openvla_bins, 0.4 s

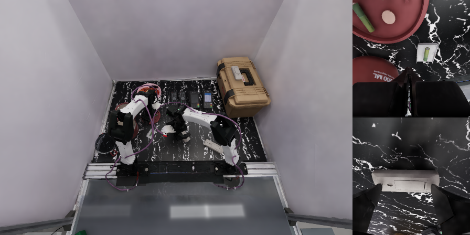R 35 101 997, -14 62 77, -52 -71 48, 92. L -196 41 998, -2 53 85, 86 44 -26, 0. Camera 952, 0 -50 -86

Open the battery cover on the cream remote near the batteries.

128 132 135 128 126 125 255 128 128 128 128 128 128 0
